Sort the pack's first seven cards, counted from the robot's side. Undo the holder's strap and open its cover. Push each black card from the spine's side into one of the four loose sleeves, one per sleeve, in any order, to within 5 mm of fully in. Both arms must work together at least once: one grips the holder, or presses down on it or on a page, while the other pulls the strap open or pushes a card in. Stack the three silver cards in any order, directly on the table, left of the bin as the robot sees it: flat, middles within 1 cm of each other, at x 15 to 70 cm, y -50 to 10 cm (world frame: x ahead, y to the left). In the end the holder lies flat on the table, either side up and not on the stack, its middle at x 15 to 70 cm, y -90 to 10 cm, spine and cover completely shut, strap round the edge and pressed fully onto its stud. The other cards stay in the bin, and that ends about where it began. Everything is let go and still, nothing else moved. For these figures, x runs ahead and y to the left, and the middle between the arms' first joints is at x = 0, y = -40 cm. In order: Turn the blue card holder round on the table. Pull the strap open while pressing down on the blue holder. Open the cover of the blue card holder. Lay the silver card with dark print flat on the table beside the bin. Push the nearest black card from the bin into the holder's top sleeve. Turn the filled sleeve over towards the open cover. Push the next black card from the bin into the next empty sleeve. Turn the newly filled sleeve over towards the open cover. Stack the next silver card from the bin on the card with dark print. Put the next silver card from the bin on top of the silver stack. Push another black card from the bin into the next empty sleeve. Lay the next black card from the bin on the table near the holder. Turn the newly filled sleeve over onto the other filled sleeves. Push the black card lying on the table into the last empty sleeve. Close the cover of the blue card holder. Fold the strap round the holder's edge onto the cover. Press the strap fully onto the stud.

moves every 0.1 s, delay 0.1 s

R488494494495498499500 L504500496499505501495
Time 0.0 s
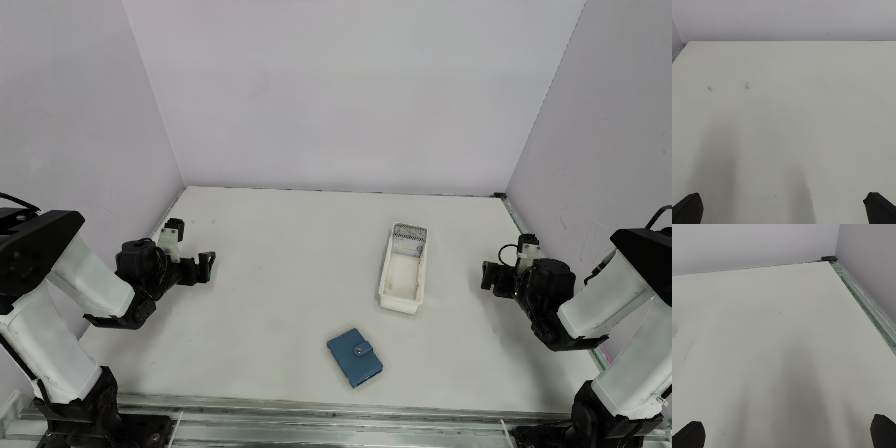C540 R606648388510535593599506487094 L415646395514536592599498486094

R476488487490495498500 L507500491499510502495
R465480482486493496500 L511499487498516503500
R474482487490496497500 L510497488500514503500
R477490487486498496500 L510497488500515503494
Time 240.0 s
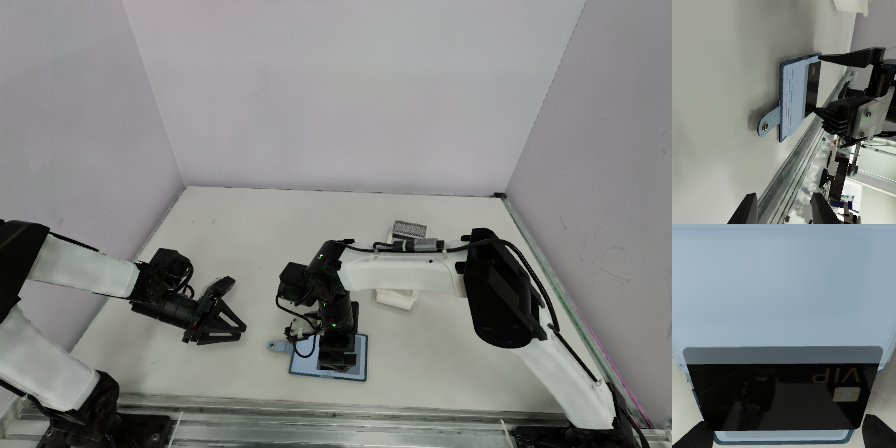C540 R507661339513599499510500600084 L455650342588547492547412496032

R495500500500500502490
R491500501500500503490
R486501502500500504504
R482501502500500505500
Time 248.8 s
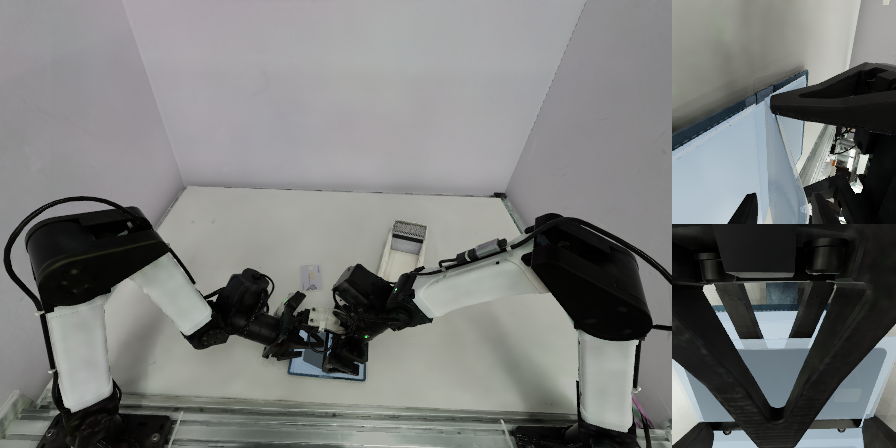C540 R498662340446584505510500599084 L494659339588546492546411496031

R497497501500500502490 L497504499
R497497501 L497504499
R497498500500500502504 L497504499
R497498500 L497504499
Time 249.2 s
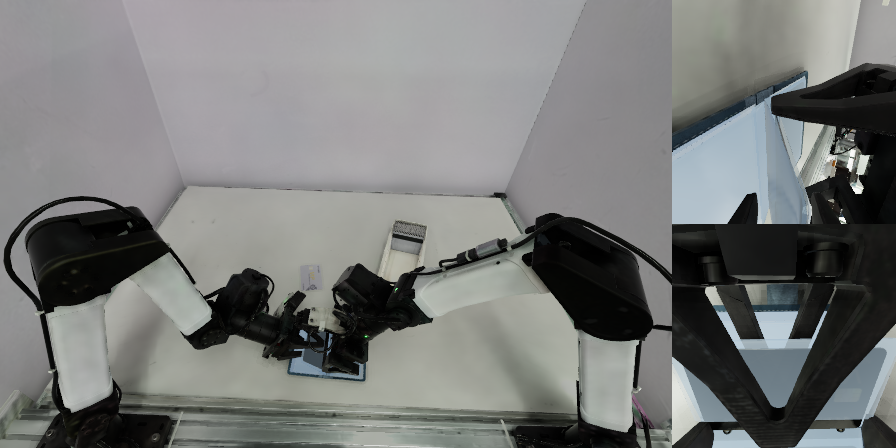C540 R498662340446584505510500599084 L494659339588546492546411496031

R497498500500500502490 L497501498
R497498500 L497497499
R497498500500500502504 L492494499500500503500
R497498500 L486491499500500504500
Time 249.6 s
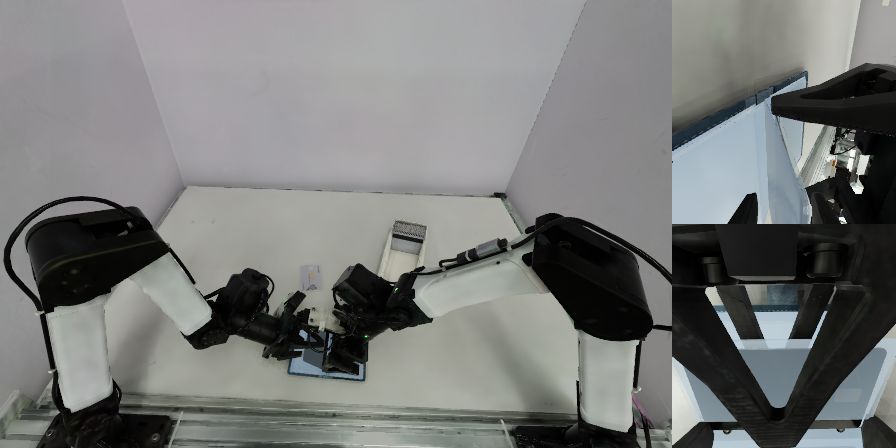C540 R497662340446584506510500599084 L493658339588547493547412496031

R498498501500500501490 L488489498500501503490
R501501499 L491488498501502501490
R506506498499500497504 L496488497501503499482
R507508497499501495500 L496491497500502499488
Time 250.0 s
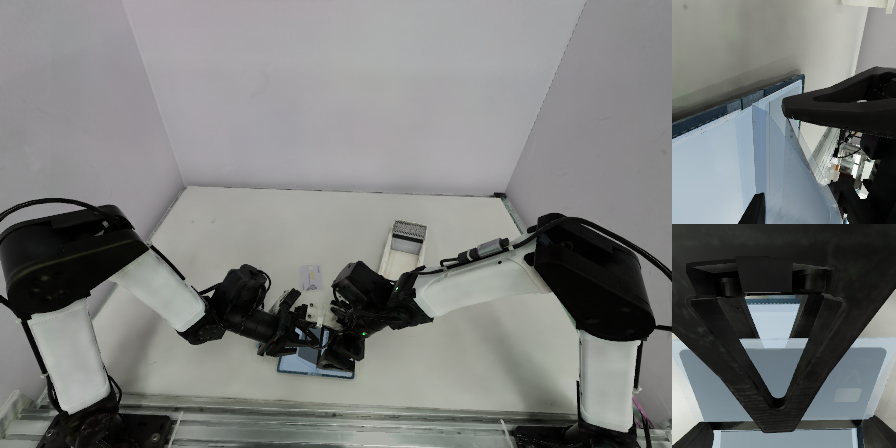C540 R495659340441580506510499600084 L491656340587550494550413497016

R508508498499501495490 L496493497500502499481
R508508498499501495490 L496496496499502500488
R508508499499501495490 L496496497499501499494
R508507499499501495504 L497494498
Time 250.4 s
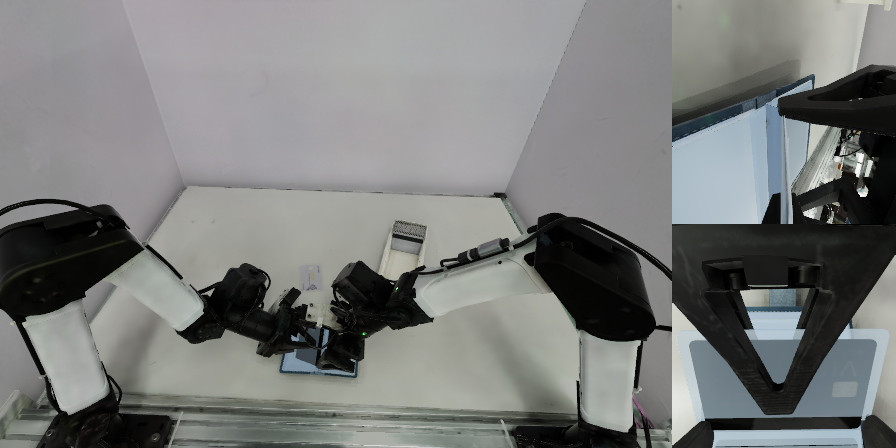C540 R495659340441581506510500600084 L491657340586551494551414496003

R508507499499501496500 L498494497
R507507499499500496500 L498494498
R508507499499500496490 L498495498
R508508498499500496490 L499495499
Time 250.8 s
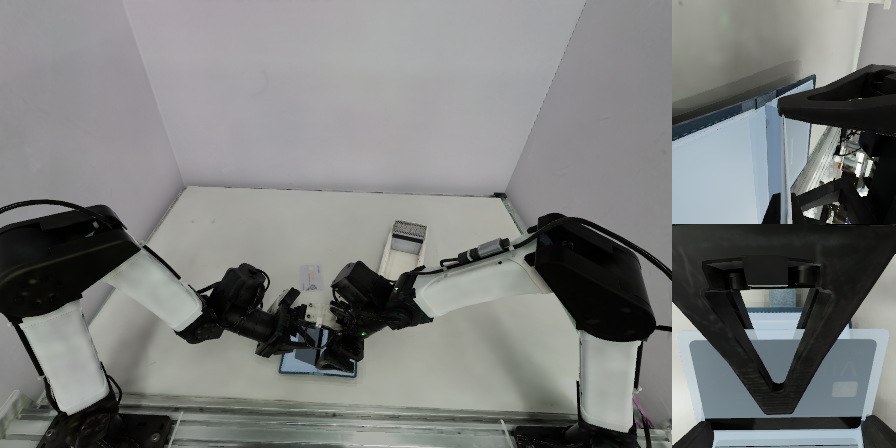C540 R494659340441580505510500600084 L490656339586551494551414496003

R508509498500500495504 L500496499
R508508498500500495500 L500496499
R508509498500500495500 L500496499
R509509499500500495490 L500496499
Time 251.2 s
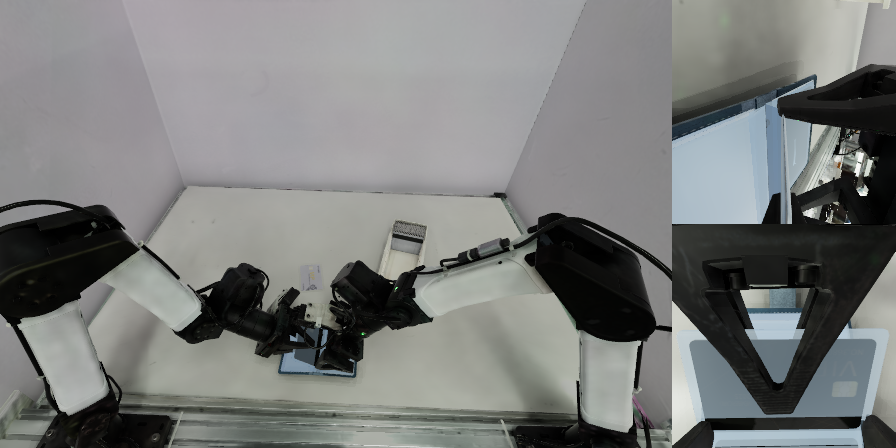C540 R494659340441580505510501600084 L490656339586551494551414496003

R509509499500500496490 L500496499
R508509499500500496504 L501497499
R508509499500500496500 L501497499
R509509499500500495500 L501497499
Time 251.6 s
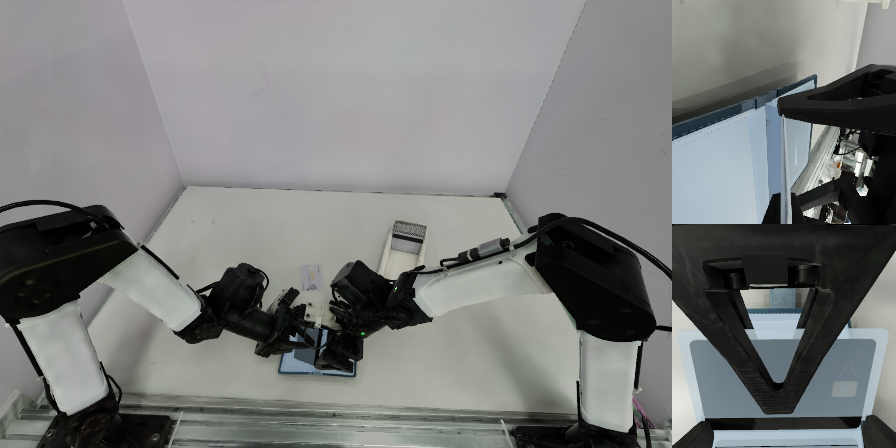C540 R494658340441580505510501600084 L490656339586551494551414496003

R509509499500500495514 L501497499
R509509499500500495510 L501497499
R508509499500500496508 L501497500
R502505499 L506492501502503497498
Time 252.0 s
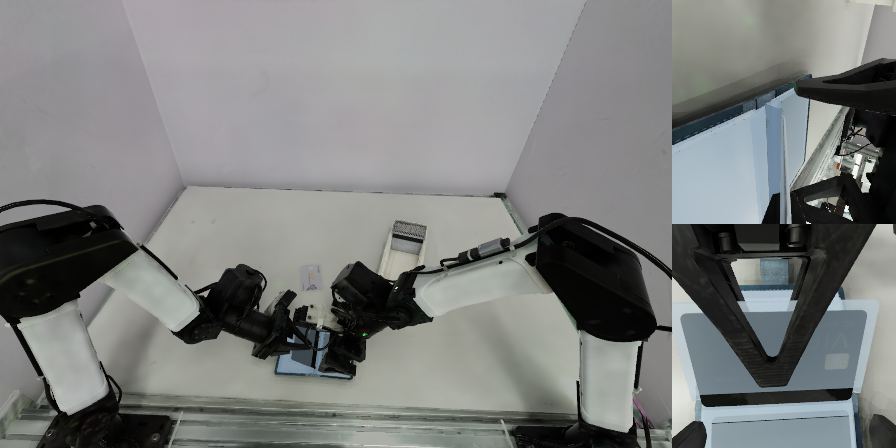C540 R497661340446584506511500599092 L488658339585553493553415501003

R497501499 L509490501504503496498
R496500499 L508490502504503496498
R496500499 L508490503504502496498
R496500499 L508491503504502496498
